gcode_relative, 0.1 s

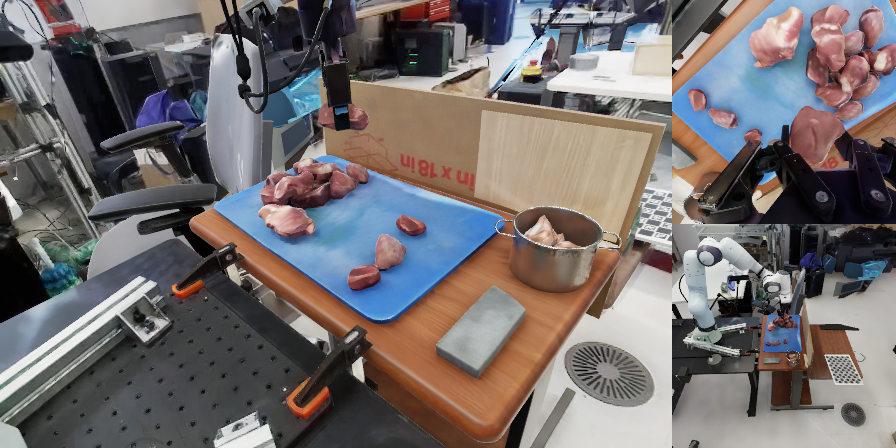R 556 98 169, 2 1 -100, 61 79 2, 52. Camera 169 -349 358, 52 66 -54, 73 -67 -11

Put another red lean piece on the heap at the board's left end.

G91 G1 X-0.4 Y-0.8 Z-0.2 A0.2 B-0.2 C-0.2 S12.5
